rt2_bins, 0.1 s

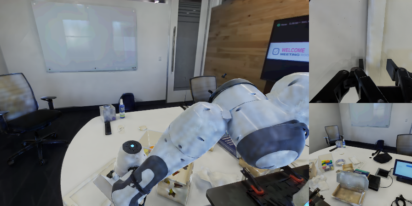R 394 626 20, 27 22 -94, 72 60 35, 46. Camera -148 615 679, 89 -28 -36, -30 -96 2

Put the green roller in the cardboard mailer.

0 128 128 138 128 128 128 122
